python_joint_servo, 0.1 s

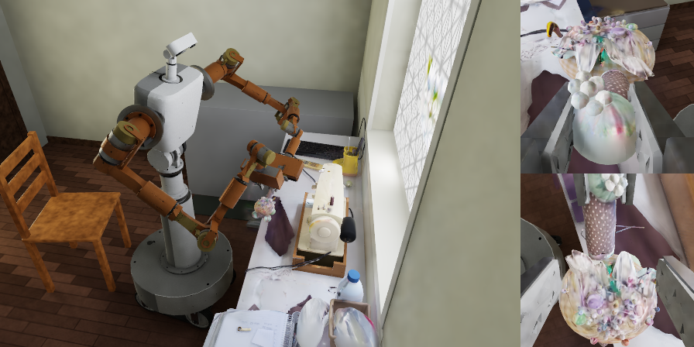R joints 156 -87 -109 -96 51 115 -18, 389 -46 227, 6 41 -91, 99 -15 -1, 42. L joints 29 66 -29 -97 -90 39 38, 396 14 190, -13 -86 -50, -99 14 1, 19. Camera 791 -1241 1163, -28 78 -56, 94 34 0
right.servo_j([2.726, -1.524, -1.895, -1.681, 0.885, 2.007, -0.311])
right.gripper.move(0.042)
left.servo_j([0.497, 1.153, -0.499, -1.695, -1.572, 0.685, 0.663])
left.gripper.move(0.019)

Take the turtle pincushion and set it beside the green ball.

right.servo_j([2.690, -1.475, -1.797, -1.767, 0.928, 2.094, -0.345])
left.servo_j([0.556, 1.071, -0.501, -1.788, -1.452, 0.618, 0.540])
left.gripper.move(0.007)
